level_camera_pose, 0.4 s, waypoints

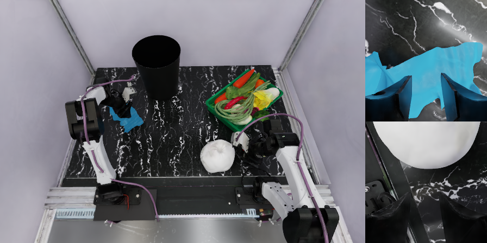R 246 832 315, -55 82 16, 28 0 96, 42. L -305 909 606, 54 80 25, 52 -9 -85, 41. Camera 936, -2 86 52, 100 2 0
R561708329445582516528500596042 L424727402554580525552491415041

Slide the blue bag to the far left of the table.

R561708329445582516528500596043 L418727418548582531555500416041
